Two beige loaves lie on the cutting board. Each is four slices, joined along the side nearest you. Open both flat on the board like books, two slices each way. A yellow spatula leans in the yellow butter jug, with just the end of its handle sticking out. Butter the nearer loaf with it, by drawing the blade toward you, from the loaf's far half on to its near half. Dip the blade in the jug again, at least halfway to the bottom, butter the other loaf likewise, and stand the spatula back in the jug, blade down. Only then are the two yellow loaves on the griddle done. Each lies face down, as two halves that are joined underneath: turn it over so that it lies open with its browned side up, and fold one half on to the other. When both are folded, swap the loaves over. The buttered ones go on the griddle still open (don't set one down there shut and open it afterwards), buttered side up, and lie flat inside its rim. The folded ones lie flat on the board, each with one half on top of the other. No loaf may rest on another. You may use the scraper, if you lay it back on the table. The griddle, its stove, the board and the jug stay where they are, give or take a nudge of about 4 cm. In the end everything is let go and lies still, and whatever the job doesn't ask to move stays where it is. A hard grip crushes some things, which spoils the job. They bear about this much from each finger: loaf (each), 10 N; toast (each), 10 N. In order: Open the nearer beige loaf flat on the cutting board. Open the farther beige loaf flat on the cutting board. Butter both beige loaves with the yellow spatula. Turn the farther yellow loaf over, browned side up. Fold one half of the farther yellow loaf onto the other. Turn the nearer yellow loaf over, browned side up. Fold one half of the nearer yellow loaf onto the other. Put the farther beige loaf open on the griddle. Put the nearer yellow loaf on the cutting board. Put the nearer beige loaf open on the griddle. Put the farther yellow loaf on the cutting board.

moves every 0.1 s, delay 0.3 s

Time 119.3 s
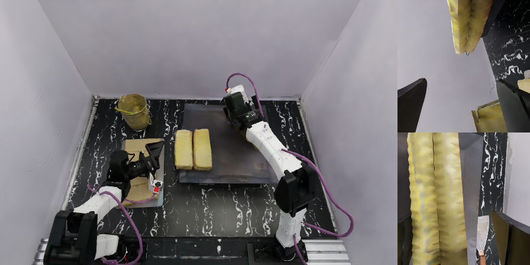C558 R559696395537558573583445501087 L469710362582525552474596496087

R478538499495502509500
R475537497495501510500
R475540497494501511500
R473541497492501512500
R471540496491501512500
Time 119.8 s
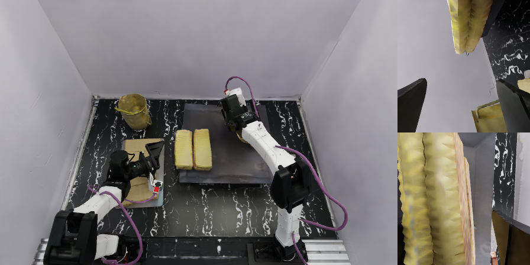C558 R557704397538560571586448498087 L469710362582525552474596496087

R470533495491501510500
R471521494492501509500
R471511493494501509500
R477505493495500507500
R479499493496499506500
